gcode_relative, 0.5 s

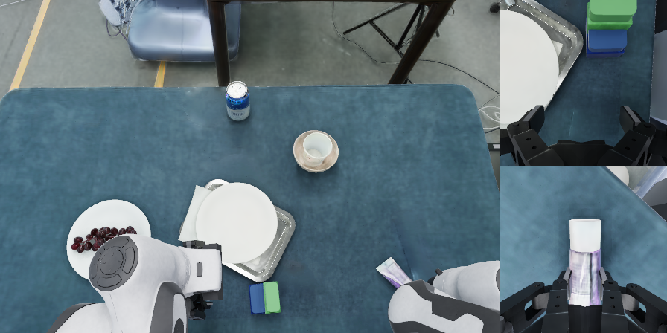R 287 -412 29, -1 0 -100, -64 77 0, 27. L 304 69 121, 1 -24 -97, -100 -8 1, 85. Camera 250 -28 882, 38 2 -92, 2 -100 -1

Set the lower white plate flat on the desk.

T1 G91 G1 X4.8 Y7.9 Z40.6 A1.1 B-0.1 C-0.6 S58.0
T2 G91 G1 X-29.0 Y-92.2 Z5.9 A12.2 B0.8 C1.0 S85.0
